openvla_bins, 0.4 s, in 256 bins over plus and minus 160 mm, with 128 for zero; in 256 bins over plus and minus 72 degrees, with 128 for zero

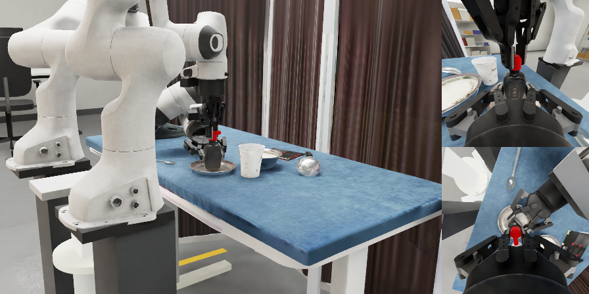R -26 -45 1292, 0 97 24, 46 -21 86, 24. L -27 25 1315, 28 50 -82, -95 7 -29, 46. Camera 377, 1 -97 -24

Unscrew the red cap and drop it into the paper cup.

150 112 114 128 128 128 1 128 128 128 128 128 128 208
